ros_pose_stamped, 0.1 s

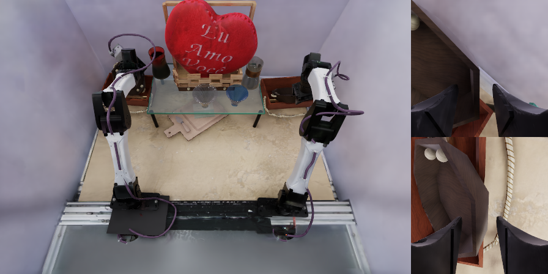R 504 -422 116, 24 -38 -89, -97 -15 -20, 46. L 650 393 131, 82 33 -46, 54 -70 47, 47. Camera -144 12 857, 48 1 -88, 4 -100 1
right_pose: {position: {x: 0.5036, y: -0.4220, z: 0.1155}, orientation: {x: 0.723, y: -0.649, z: 0.225, w: 0.063}}
right_gripper: {position: 0.0455}
left_pose: {position: {x: 0.6501, y: 0.3934, z: 0.1312}, orientation: {x: 0.763, y: 0.387, z: 0.516, w: 0.044}}
left_gripper: {position: 0.0466}

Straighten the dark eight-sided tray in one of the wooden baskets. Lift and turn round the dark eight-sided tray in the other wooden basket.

right_pose: {position: {x: 0.5028, y: -0.4218, z: 0.1183}, orientation: {x: 0.724, y: -0.649, z: 0.224, w: 0.065}}
right_gripper: {position: 0.0000}
left_pose: {position: {x: 0.6501, y: 0.3936, z: 0.1306}, orientation: {x: 0.763, y: 0.387, z: 0.516, w: 0.044}}
left_gripper: {position: 0.0013}
